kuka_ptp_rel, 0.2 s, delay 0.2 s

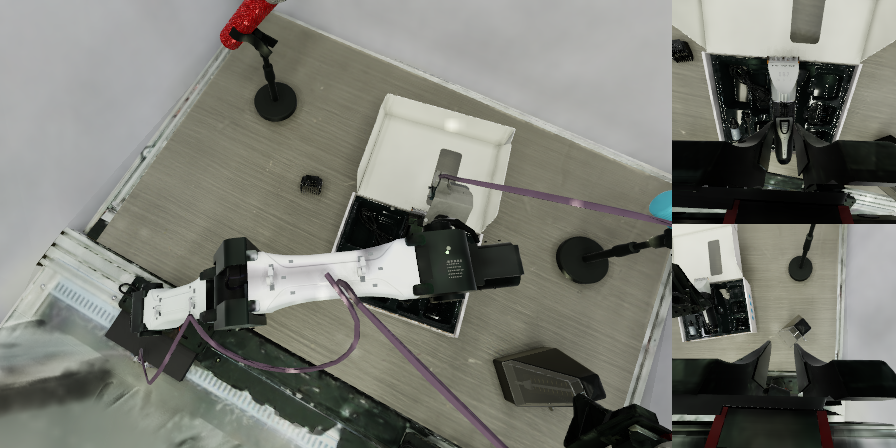R joints -19 46 69 -64 -15 -13, 200 -334 282, 76 1 -65, 1 -100 0, 39. L joints -57 138 139 -80 -28 -66, 313 -73 127, 48 13 -87, 22 -97 -3, 33. Camera 144 -3 770, 23 13 -97, 47 -88 -1

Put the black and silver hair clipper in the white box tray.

R: GRIP(39.5)
L: PTP_REL {A1 -0.26, A2 0.82, A3 0.56, A4 0.25, A5 -0.10, A6 0.12}
L: GRIP(0.0)
